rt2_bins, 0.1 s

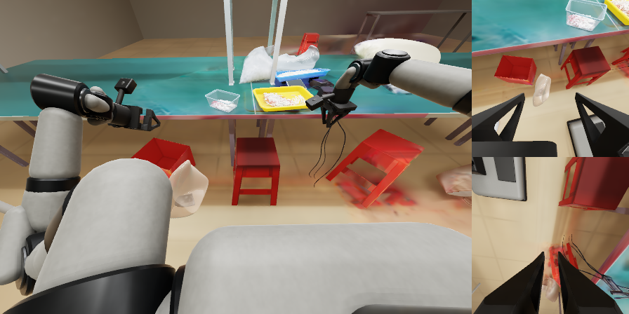R 542 -285 96, 0 -1 -100, 99 15 -1, 21. L 520 381 132, 69 -15 -70, -21 -98 0, 89. Base. Camera 63 63 424, 69 0 -72, -1 -100 -2

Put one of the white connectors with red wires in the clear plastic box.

0 128 128 128 128 128 128 193 128 128 128 128 128 128 3 132 129 128
